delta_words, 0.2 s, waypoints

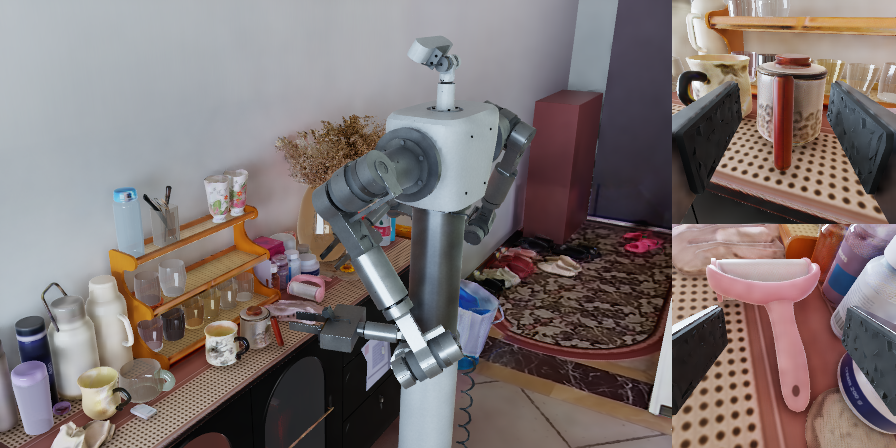R -18 852 1973, -68 55 -49, -67 -19 72, 66. L -105 849 1549, -96 1 27, 27 -4 96, 48. Camera 944, 0 34 94, 100 0 0

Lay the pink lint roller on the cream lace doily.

R down 1 near 2 tipaway 0 close 1 L tipaway 0 open 1
